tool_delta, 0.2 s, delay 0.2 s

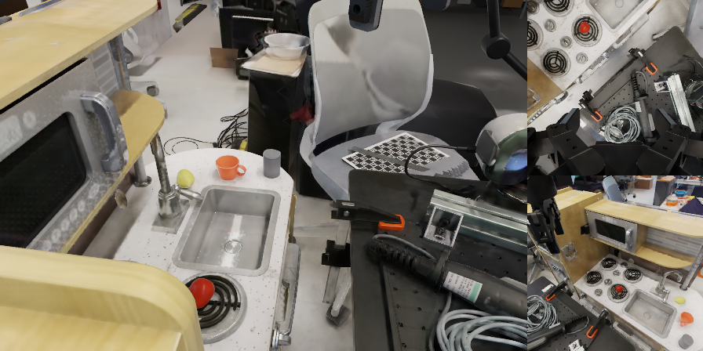R 109 70 312, 1 100 1, 79 -1 62, 85. Camera 558, 0 60 80, 100 0 0

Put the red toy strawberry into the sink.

R576466574503504483500
